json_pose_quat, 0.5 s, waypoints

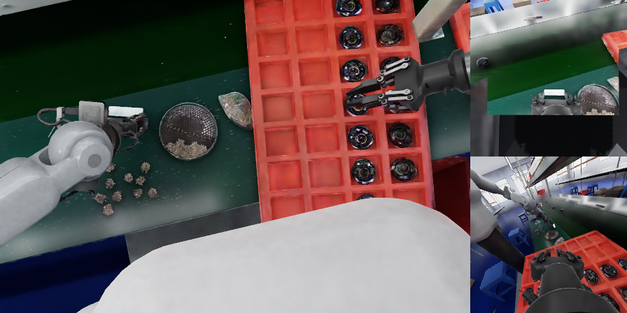R 310 -284 185, 10 83 -54, 91 -30 -29, 22. L 425 138 10, 45 -14 -88, -30 -95 0, 71. Camera 113 -25 1086, 16 -4 -99, -23 -97 0
{"right": {"position": [0.310, -0.284, 0.185], "rotation": [0.375, -0.750, -0.457, -0.296], "gripper": 0.022}, "left": {"position": [0.425, 0.138, 0.010], "rotation": [0.036, 0.959, -0.146, 0.239], "gripper": 0.071}}

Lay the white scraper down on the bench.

{"right": {"position": [0.319, -0.204, 0.165], "rotation": [0.425, -0.787, -0.337, -0.293]}, "left": {"position": [0.423, 0.137, 0.018], "rotation": [0.036, 0.960, -0.144, 0.237], "gripper": 0.030}}
